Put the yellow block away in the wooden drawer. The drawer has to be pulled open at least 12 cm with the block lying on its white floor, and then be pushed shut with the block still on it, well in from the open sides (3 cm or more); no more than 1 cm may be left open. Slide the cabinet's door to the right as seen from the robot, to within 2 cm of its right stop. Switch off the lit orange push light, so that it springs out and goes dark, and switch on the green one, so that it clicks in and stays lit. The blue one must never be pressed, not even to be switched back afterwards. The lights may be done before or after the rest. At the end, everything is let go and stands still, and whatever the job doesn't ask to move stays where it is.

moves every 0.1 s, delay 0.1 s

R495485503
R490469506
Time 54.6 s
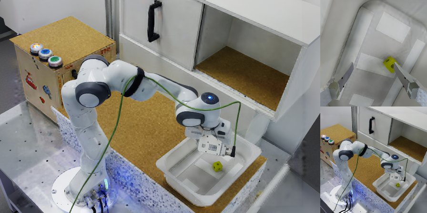C542 R573802511514599508594489468080e451700500

R474449518500498500500
R460431527500496500500
R441432539501492500500
R428441546501488500500
R420458550501486500493
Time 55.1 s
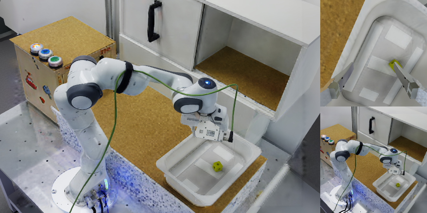C542 R565787521511599509596492475080e442700496

R416474552500485500493
R415483553500485500493
R415487552500485500500
R416486552501485500495
R417485553502485500500
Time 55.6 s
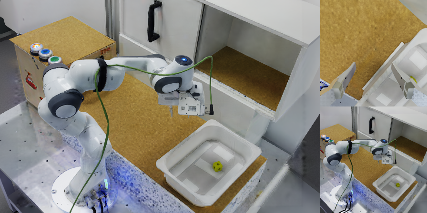C542 R538778542506599511600494496070e425704487

R416484555503485500495
R416483555503485501500
R416484554503486501495
R418484553503486502500
R419484553503486502495
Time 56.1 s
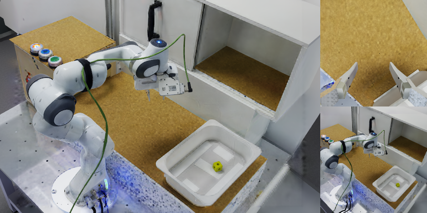C542 R510773565502599513598495518062e417709479

R419484552503485502500
R420484552503485502495
R421482552502485503500
R422480553502486503495
R423480555501486503500
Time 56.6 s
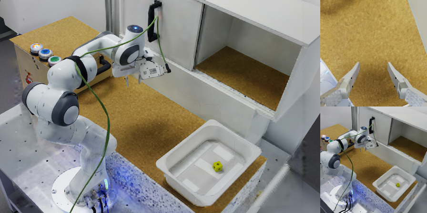C542 R481769587498599516592496539054e419709476

R425481558500486504495
R426483561500485505500
R426484564499485505495
R426484566499485505500
R426487568499485505495
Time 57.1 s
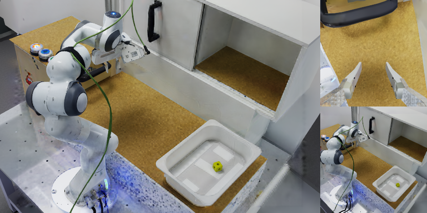C542 R453764606493598516581496558047e424706481

R426490569500484506500
R434506562500486506500
R443520555500488505500
R459540540499493505500
R471553529499497504500
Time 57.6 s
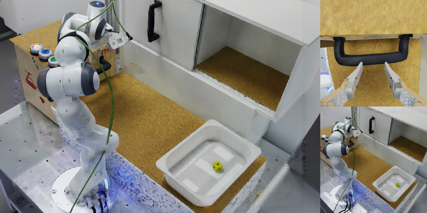C542 R430766627487598515568498573043e431701498

R484556516499499503500
R492555507
R503539495
R511522487
R524507476
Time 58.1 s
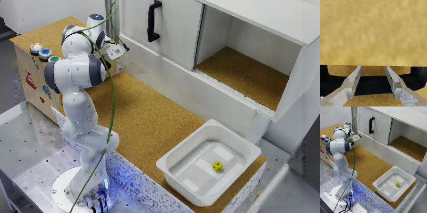C542 R426786632485598511566501575043e435700507

R535498467503500501500
R550493455503501501500
R560493442503501500500
R566493434
R567494431
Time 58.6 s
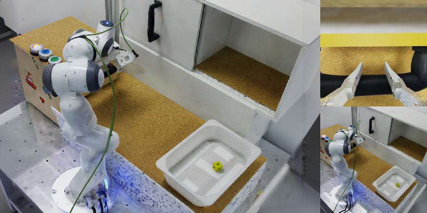C542 R440789623484598511566502575043e434700500

R558494437
R549495445
R530495461
R515496474
R505497484
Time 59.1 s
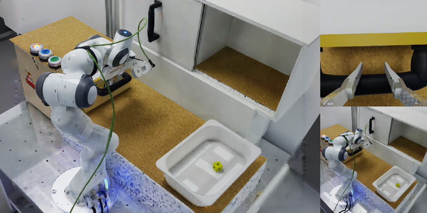C542 R459788606482597514567502574043e430703487

R502497488
R502497489
R502497490
R502497491
R502498494
